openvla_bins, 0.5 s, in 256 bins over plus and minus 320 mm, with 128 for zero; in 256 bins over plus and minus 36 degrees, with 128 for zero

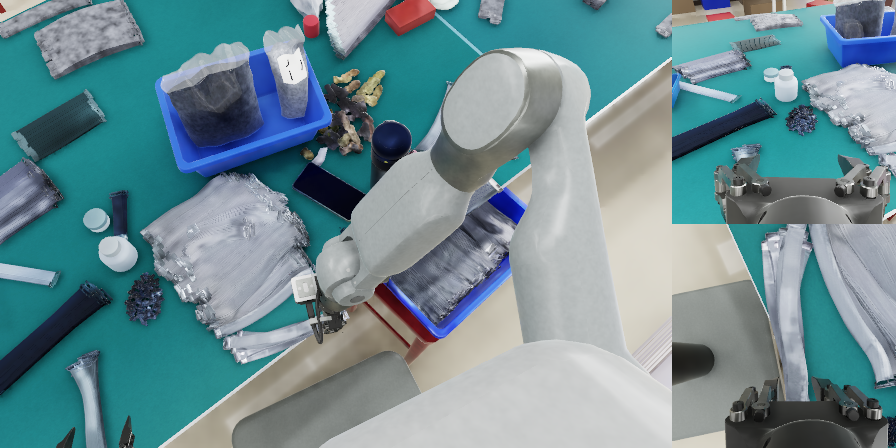R -27 194 1017, -14 43 89, -25 -89 39, 39. L -380 325 807, -15 -50 85, 98 -19 6, 89. Camera 1051, 0 -40 -92

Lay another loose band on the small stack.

120 105 136 134 107 86 114 128 128 128 128 128 128 255
